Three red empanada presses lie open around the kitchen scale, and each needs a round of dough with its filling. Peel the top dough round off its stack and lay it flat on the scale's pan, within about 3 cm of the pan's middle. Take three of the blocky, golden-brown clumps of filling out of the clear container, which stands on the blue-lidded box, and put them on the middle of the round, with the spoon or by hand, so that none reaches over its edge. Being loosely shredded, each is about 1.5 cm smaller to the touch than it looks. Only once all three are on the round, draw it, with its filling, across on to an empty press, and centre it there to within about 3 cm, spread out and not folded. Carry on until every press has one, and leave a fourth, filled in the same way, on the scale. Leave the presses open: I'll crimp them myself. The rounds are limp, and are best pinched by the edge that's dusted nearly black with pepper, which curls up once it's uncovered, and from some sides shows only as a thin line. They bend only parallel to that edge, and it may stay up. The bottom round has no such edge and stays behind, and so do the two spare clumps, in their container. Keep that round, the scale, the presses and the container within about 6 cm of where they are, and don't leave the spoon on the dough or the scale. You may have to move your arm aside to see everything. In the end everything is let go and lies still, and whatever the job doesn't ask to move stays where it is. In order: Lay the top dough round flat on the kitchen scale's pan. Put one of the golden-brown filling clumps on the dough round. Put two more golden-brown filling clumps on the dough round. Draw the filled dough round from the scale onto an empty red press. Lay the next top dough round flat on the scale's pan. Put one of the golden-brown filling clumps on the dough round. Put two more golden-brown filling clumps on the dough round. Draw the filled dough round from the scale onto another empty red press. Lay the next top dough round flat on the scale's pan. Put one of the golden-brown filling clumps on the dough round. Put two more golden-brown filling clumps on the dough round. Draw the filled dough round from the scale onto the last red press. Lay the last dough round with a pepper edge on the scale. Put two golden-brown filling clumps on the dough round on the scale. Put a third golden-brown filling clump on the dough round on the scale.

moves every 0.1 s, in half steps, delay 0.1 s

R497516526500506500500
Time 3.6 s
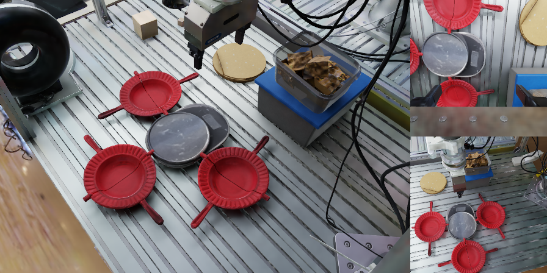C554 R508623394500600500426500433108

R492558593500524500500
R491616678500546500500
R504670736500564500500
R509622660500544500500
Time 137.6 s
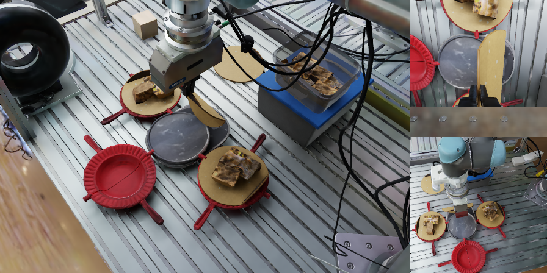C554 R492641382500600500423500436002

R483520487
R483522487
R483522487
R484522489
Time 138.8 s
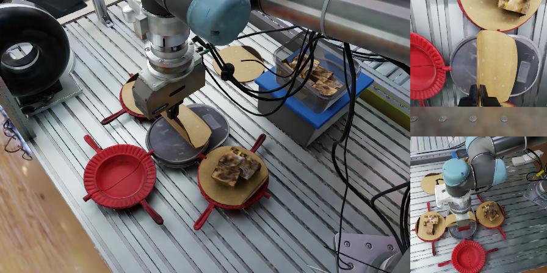C554 R483652375500600500423500436002

R486524490
R488524490
R488528490
R488526490
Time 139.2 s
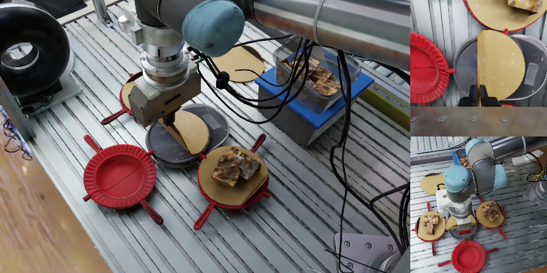C554 R481656373500600500423500436002

R488526490
R488526490
R488526492
R488526492
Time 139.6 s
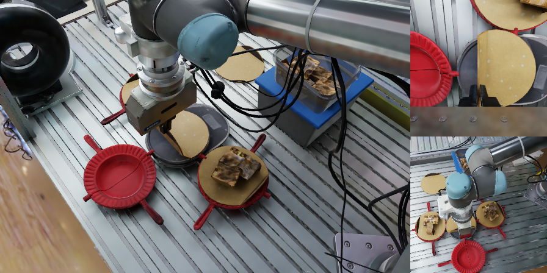C554 R479661371500600500423500436002

R488528492
R490528491
R490528493
R492528491
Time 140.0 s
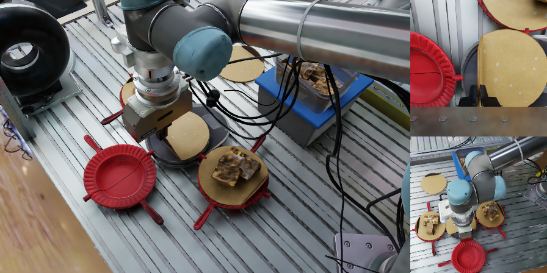C554 R476665369500600500423500436002

R492532491
R490528493
R493518496500500500528
R498508499500500500528
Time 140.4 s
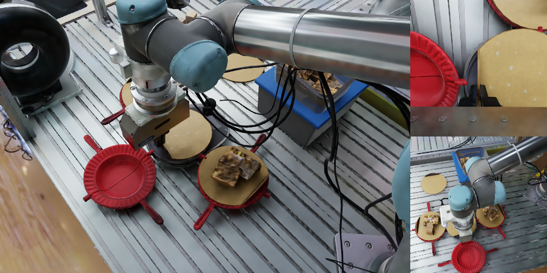C554 R475670368500600500423500436006

R500502500500500500519
hold
hold
hold
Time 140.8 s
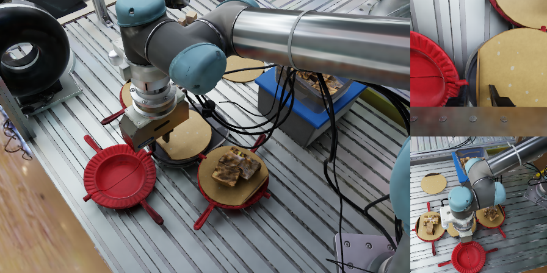C554 R475670367500600500423500436029

hold
R503468503
R505434504
R527408516500496500524
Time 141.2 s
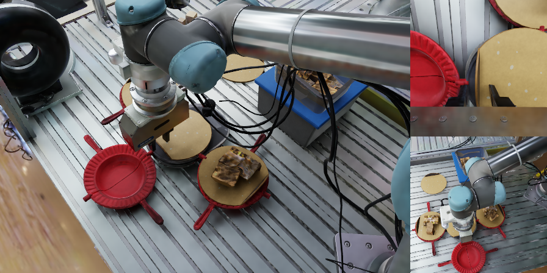C554 R475668367500600500423500436029

R547410524500494500524
R569416534500492500513
R573422535500494500500
R578426539500492500500
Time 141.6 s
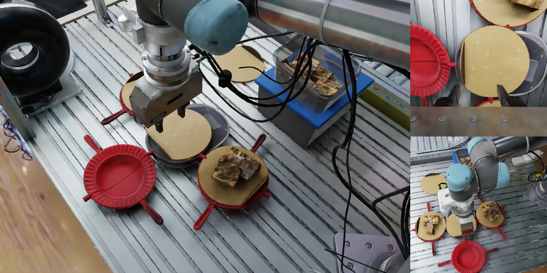C554 R484652372500600500426500433052

R578426539500492500500
R578424539502492501500
R578424539502494501500
R578426539500492500500
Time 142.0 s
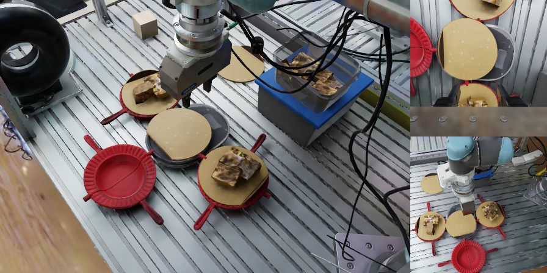C554 R498638379500600500429500429052

R578426539500492500500
R549452524
R520478510
hold
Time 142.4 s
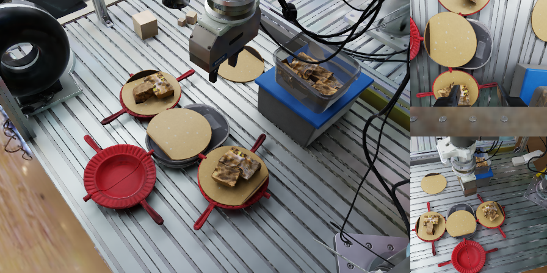C554 R510628384500600500432500427052

hold
R520500516
R573498552
R644498593
R699498611
